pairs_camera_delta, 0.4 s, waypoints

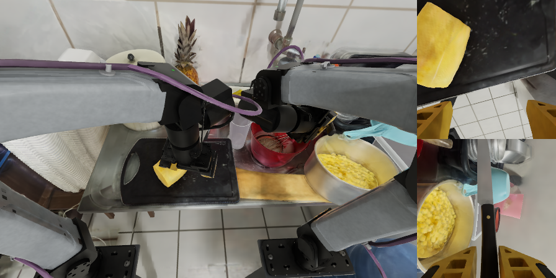R 284 -44 471, 88 -2 48, 33 -72 -62, 15. L -43 72 469, 2 57 82, 98 17 -14, 66. Camera 532, 4 -66 -75

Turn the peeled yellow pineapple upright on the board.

R: position x=+0 y=+0 z=+0 rotation rx=+0.0 ry=+0.0 rz=+0.0 grip=-15 | L: position x=-45 y=-41 z=+29 rotation rx=-2.6 ry=+9.7 rz=+16.5 grip=+15
